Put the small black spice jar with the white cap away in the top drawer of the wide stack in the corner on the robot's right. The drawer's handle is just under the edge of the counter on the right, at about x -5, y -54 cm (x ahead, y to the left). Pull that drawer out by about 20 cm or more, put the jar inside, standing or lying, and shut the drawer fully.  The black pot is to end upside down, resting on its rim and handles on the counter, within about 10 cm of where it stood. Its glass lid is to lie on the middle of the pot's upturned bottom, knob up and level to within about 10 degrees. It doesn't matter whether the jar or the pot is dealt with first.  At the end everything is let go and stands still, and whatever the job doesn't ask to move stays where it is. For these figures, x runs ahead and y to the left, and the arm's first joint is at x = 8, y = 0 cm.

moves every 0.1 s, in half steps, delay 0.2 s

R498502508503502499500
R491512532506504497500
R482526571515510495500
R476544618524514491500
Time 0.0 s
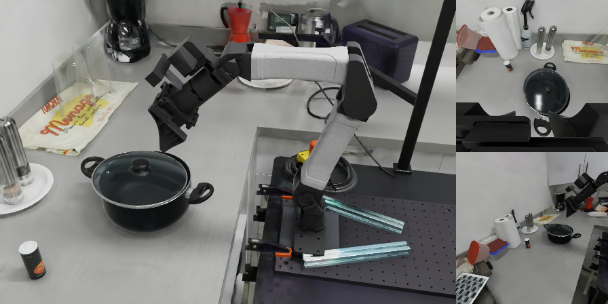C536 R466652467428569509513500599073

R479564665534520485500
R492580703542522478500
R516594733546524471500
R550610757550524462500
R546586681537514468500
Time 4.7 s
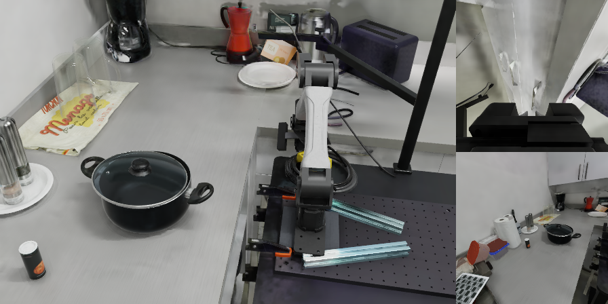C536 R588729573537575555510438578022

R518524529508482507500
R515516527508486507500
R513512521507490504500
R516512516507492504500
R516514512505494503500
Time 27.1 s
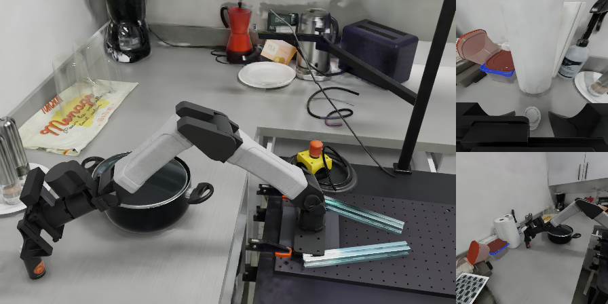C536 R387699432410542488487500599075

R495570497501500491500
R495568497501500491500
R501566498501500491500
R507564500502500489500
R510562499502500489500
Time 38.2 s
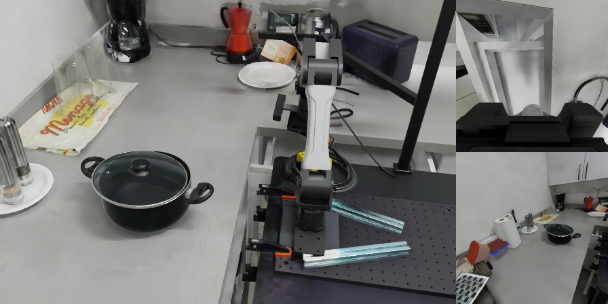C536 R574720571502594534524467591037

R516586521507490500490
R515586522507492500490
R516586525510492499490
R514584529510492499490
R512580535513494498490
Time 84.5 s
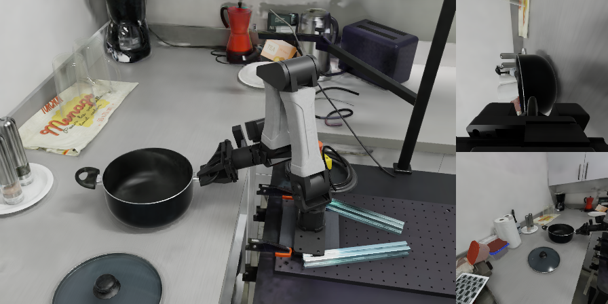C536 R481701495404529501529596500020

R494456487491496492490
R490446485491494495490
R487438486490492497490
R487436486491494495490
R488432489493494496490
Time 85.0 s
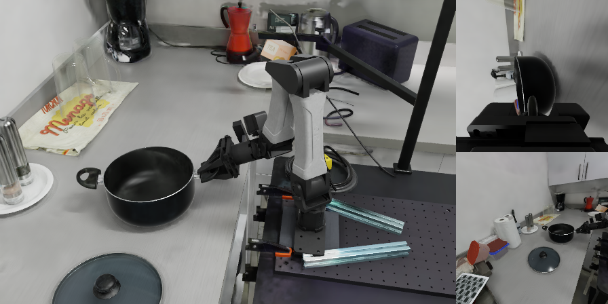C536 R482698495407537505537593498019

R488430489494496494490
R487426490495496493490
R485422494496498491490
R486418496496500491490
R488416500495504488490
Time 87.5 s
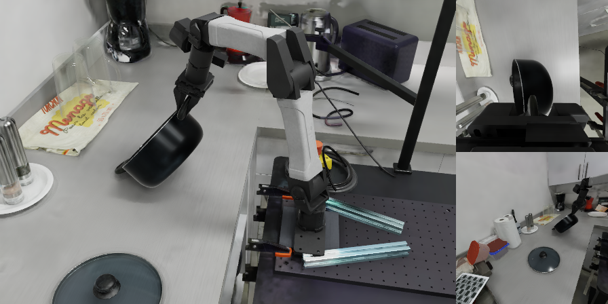C536 R470664517476595522590530468019

R499474486521472491490
R500476484527466490490
R501476482532462488490
R501476478535458488490
R505476475534458485490
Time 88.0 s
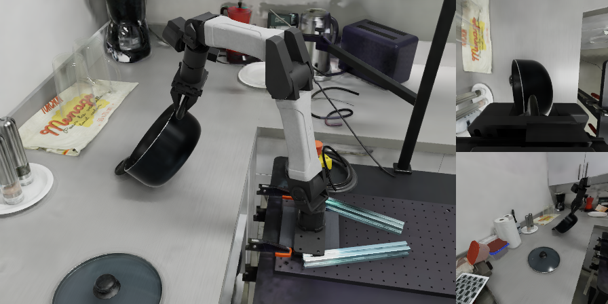C536 R469664517478593530595528484019

R505476475534458485490
R508476474535458483490
R507478472536458481490
R507478472534456480490
R509480473535456479490
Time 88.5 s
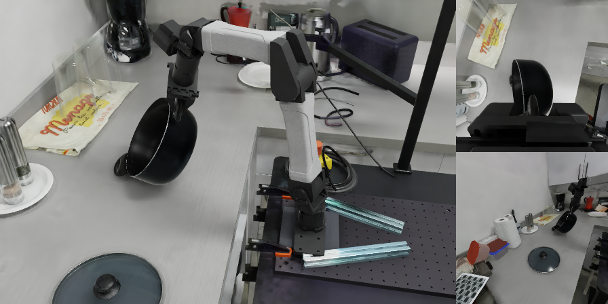C536 R467663516476586545597521511019

R511482472535456479490
R512484470536458477490
R513484469537458475490
R514486467538458474490
R516488468538458474490
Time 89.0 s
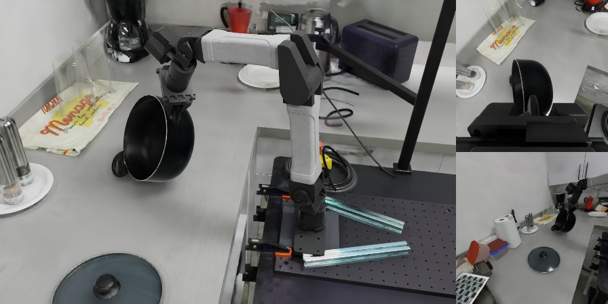C536 R465662512472577557593509535019

R519490467539458472490
R518490469539460469490
R520492470540460467490
R520492470541462466490
R522494469542462464490
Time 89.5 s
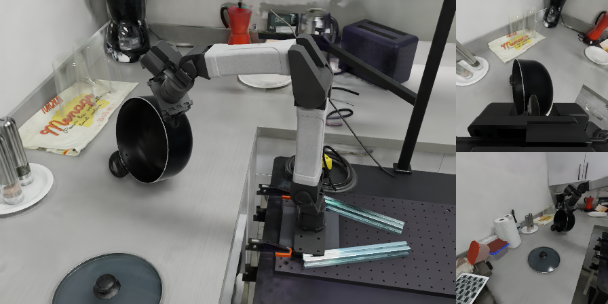C536 R463662507465566567584491553019

R521494471543464462490
R524494482532472468490
R529496486524478470490
R529498489518482473490
R531502486514484476490
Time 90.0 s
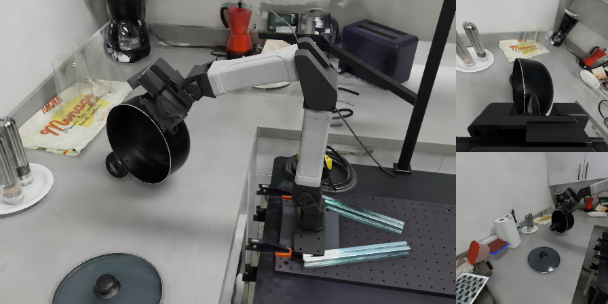C536 R461662501459555572572471563019

R534506485515486474490
R535508483513486473490
R536510481511486472490
R536508486509486473490
R536508489508488474490
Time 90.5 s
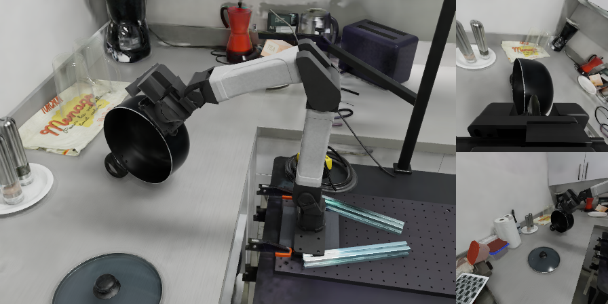C536 R461663500457552574568465565019

R535506490506490473490
R535506490505490475490
R535506490505490475490
R535506490505490475490
R535506492504492477490
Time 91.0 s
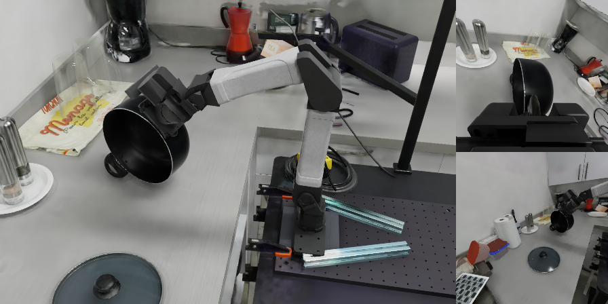C536 R461663499456551574566463565019

R530506496502496480490
R524508498500498484490
R518508501500500488490
R513508501499500490490
R509506501500500493490
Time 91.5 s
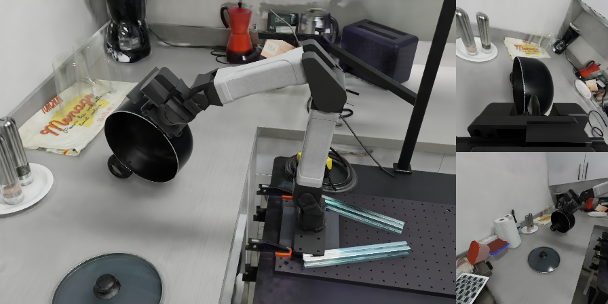C536 R464663498456552573561457567019

R503504502
hold
hold
R498498503
R498498503
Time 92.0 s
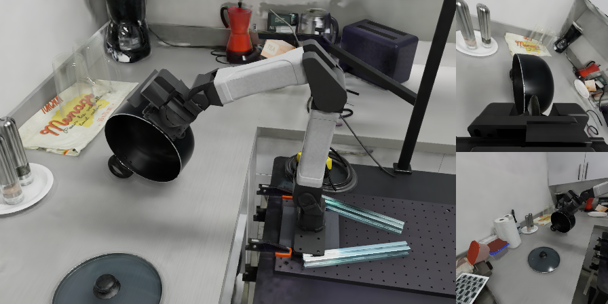C536 R465664497458555572558455568019

R498498503
R498498503
R496498502
R496498502
R496498502
R491492499514494499490
R486488496529486494490
R485490487541478489490
R486494480548474488490
R487494474548474488490
R487494474545472489490
R485492473543474493490
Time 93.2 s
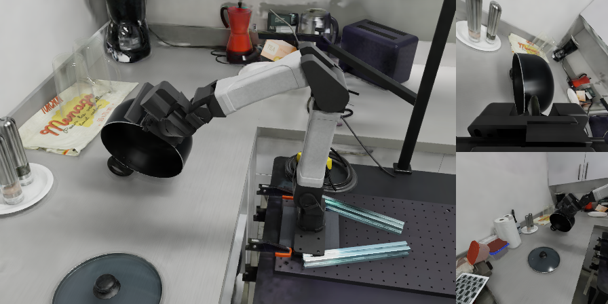C536 R465665495454547576545439565019

R485490470541474496490
R483488469540474498490
R479486467539474500490
R476486465538474501490
R477488464538474501490
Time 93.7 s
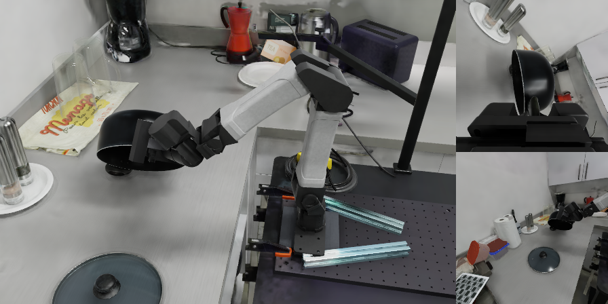C536 R465669490447535577520417552019

R477488464537476500490
R477490464536476502490
R477490464533476503490
R478492462530476504490
R481498461526476508490
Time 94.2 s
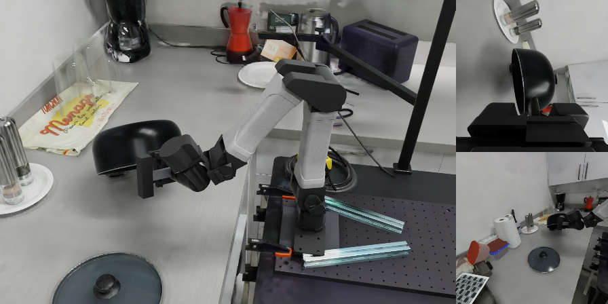C536 R465673484440525576498405530019

R483504461519478511490
R495520460508484518490
R502534457499486522490
R507550456492488526490
R512562456488490525490
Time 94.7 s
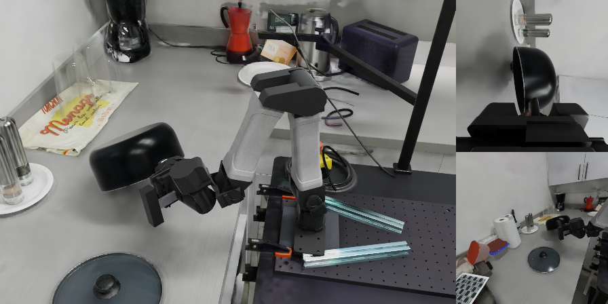C536 R466678480436517575485402510019

R506544466485490526490
R506546469481490521514
R507552472477492519500
R505548471477492519500
R506556469473492515485
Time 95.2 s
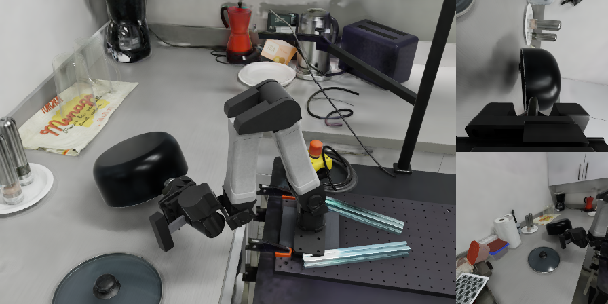C536 R470690475435517574481402506029

R506556466468492512490
R505564464461494508507
R503578463460490498508
R500582461457488491519
R496574459455492495511
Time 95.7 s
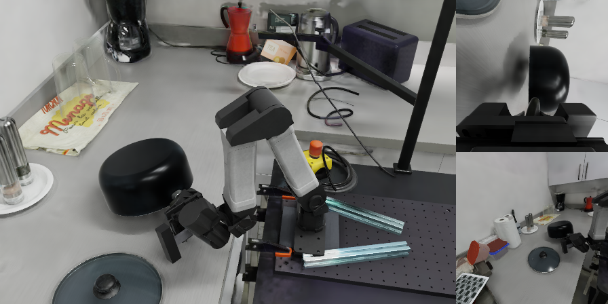C536 R474700474438525574474404511036

R493562457453494498517
R495554456453496498506
R501540454454498496506
R503528451452500495500
R501516445448502498500
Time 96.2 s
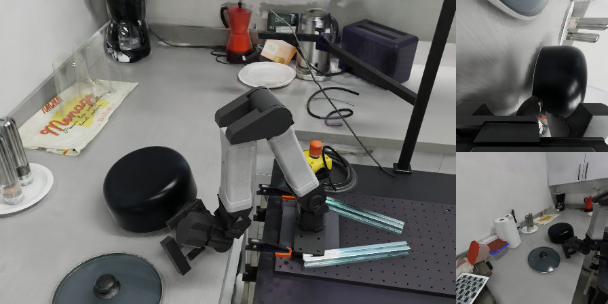C536 R478713472445546569456413523062

R503512439446502497500
R508508438446504494500
R514506436448506491500
R504480437451506502500
R497462436449508512500
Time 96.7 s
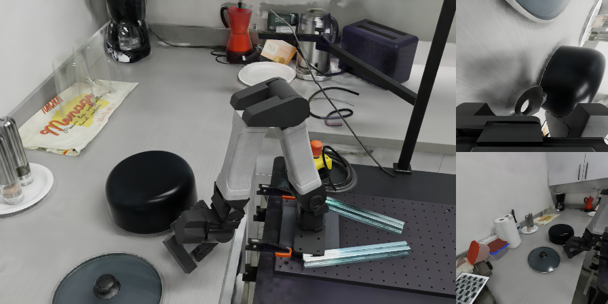C536 R483714469455565561443426537061

R492458431445508515514
R481462425443510515514
R463470416436510514508
R451474412432512514500
R443476410431514516500
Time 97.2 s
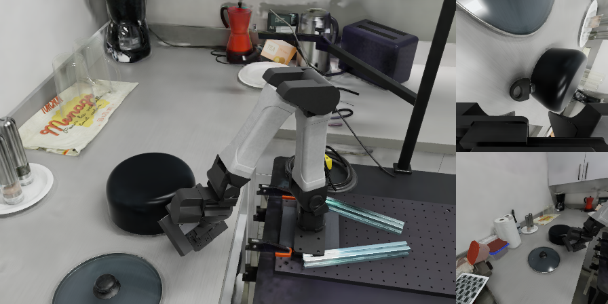C536 R483703463457574551445433550075

R436476410430516517500
R434482407432516518500
R432488401432516518500
R434502395434514515500
R433510392437514512500
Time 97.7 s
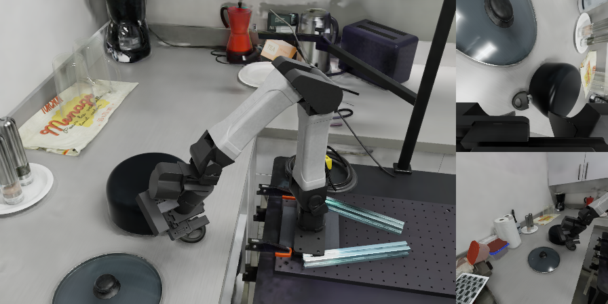C536 R472694454456583534451446569075

R432514389438512511500
R431510387437512512500
R431506387437512512500
R431502384437514512500
R429500383437514512500
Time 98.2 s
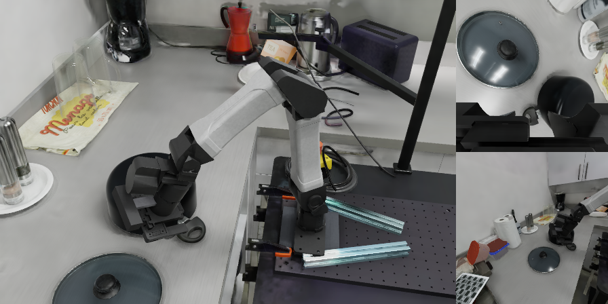C536 R462694443456588518456461581075

R431500384437514512500
R447500403447510511500
R450498407450510511500
R449496408452508512500
R443492407452508512500
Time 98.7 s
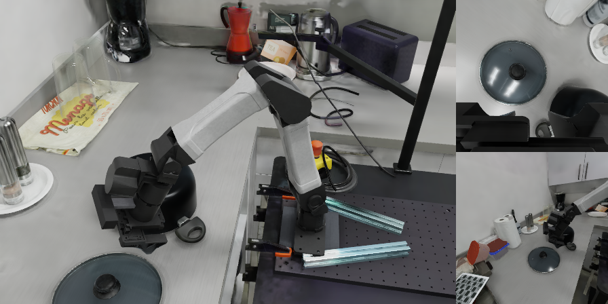C536 R454695432455589504461477589075

R449492416456508512500
R454492420460508514500
R457492427463506513500
R456492428464506514500
R452490426464504514500
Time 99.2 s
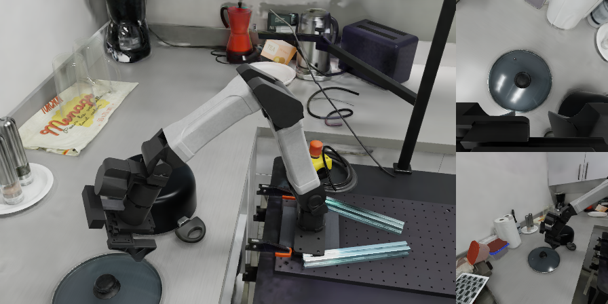C536 R449696427455589497464485592075

R451488428464504514500
R451486428464504514500
R455488430466504515500
R461488436469504514500
R466488439470504513500
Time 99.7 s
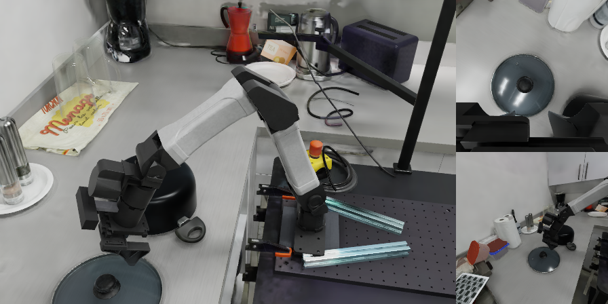C536 R446696424455589494465489593075

R468488440470504513500
R469488441470504513500
R471490442471504514500
R471490442472504512500
R472490449475502511500
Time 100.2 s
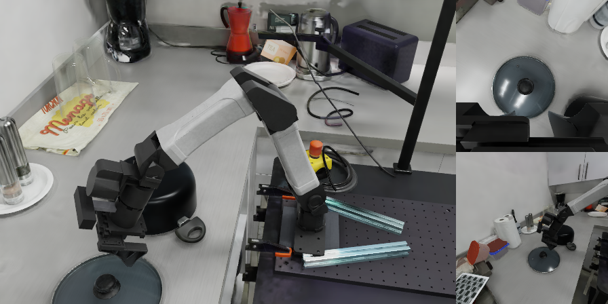C536 R445696424454589492466490594075

R476492458479502509500
R479490467485500510500
R484488479491500508500
R490492490496500507500
R496496500
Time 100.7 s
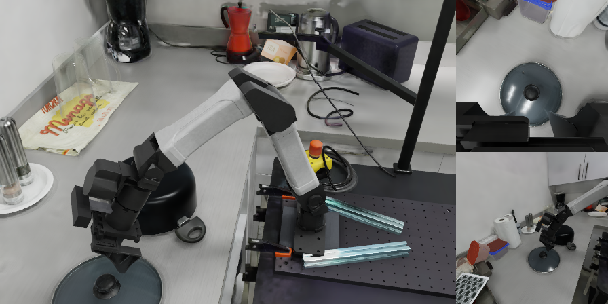C536 R443695418451586484468499595075

R500498504
R504500505
R504500505
R506500506
R504500505
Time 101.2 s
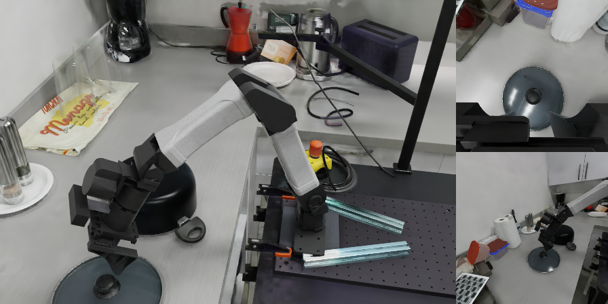C536 R441695417449584482468501595075

R504500505
R504500505
R505500503
R505500503
R488520500499500502500
R473540498500500504500
R467562497
R466578499
R477568503501502498500
R478556501
R477544500
R476542498
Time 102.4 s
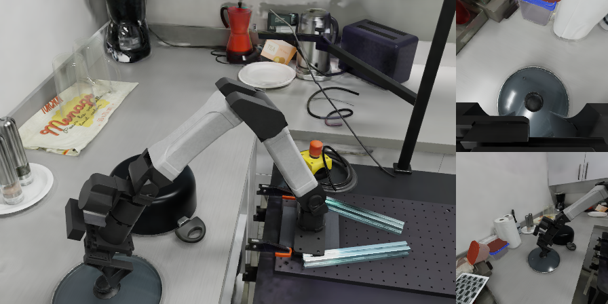C536 R438703415449584482468500595075

R479538500
R481534501500500500500
R481528501
R481528501501500498500
R478526499
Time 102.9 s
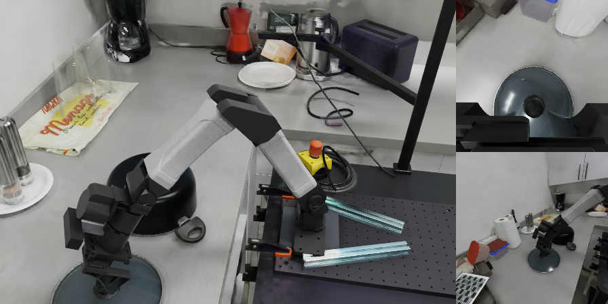C536 R436709415449584483468500595075

R476524498
R479520500
R481516501
R481510501
R481508501
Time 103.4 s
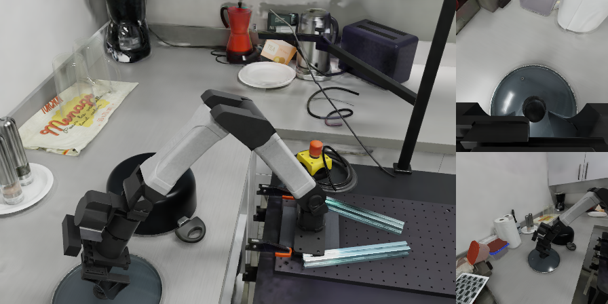C536 R436712415451585483468500595075

R481506501
R481506501
R484506500
R489504503
R495502504
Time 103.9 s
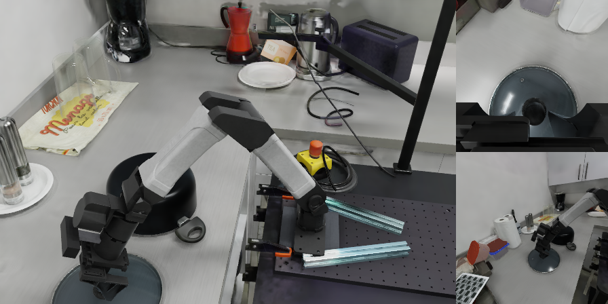C536 R434713414450585483468500595075

R498500503
hold
hold
hold
R501500498500500500460
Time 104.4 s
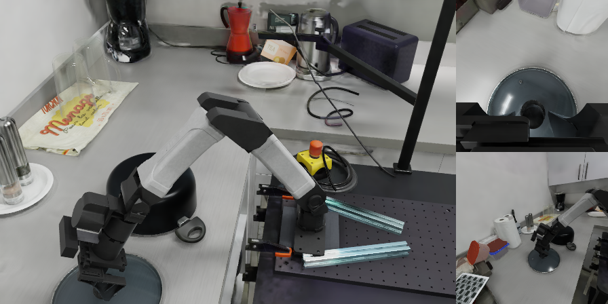C536 R433713415449584483468500595075

R500500500500500500460
R501500498500500500460
R501500498498500499460
R501500498498500499460
R501500498500500500460
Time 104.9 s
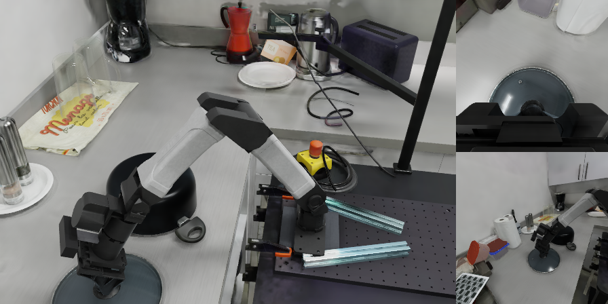C536 R433714415449584483468500595044

R510484503500502496490
R517468507502502492490
R519444511502502492490
R517422514501502494490
R509396517
R502370517497504505490
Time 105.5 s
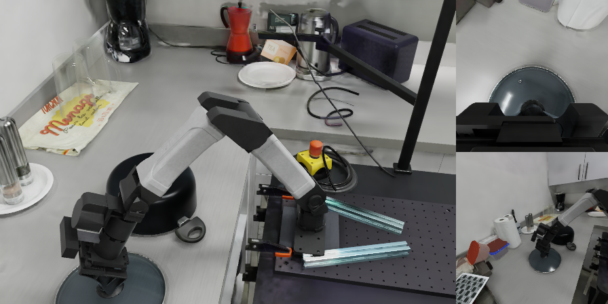C536 R436713416454587485468500595044

R493350517496506511490
R484336512494506518490
R479360504493504519490
R484364507494504518490
R492370514495504516490
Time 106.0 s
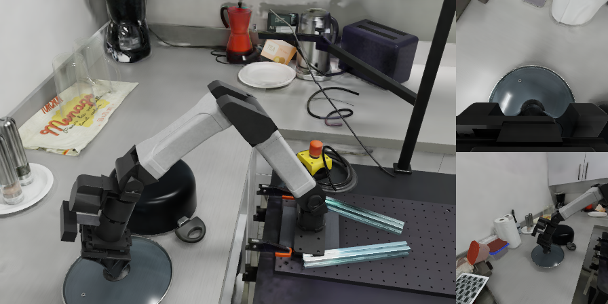C536 R439702420459590488471500596044

R496364523496506514490
R494352527494508518490
R490350533494510522490
R487356539493512524490
R492378553493516524490
